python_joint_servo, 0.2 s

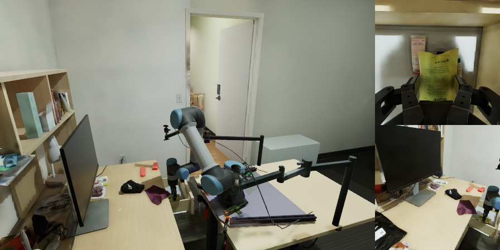R joints -249 -44 128 -173 -91 113, 277 -361 -154, -3 2 -100, 3 100 2, 53. Camera 556 931 813, -27 -91 -30, -96 29 0
arm.servo_j([-4.344, -0.762, 2.238, -3.020, -1.596, 1.967])
arm.gripper.move(0.053)

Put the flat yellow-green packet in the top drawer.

arm.servo_j([-4.365, -0.713, 2.227, -3.058, -1.575, 1.955])
arm.gripper.move(0.013)
